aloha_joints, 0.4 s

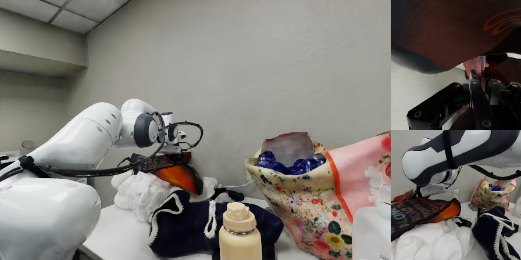R joints 25 54 3 -53 -3 133 3, 796 401 210, 39 21 -90, -41 91 4, 9. Camera -74 -425 437, 79 61 -2, 61 -79 -6
[0.432, 0.935, 0.058, -0.924, -0.053, 2.314, 0.047, 0.10]

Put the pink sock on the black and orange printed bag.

[0.444, 0.976, 0.055, -0.888, -0.072, 2.290, 0.015, 0.03]
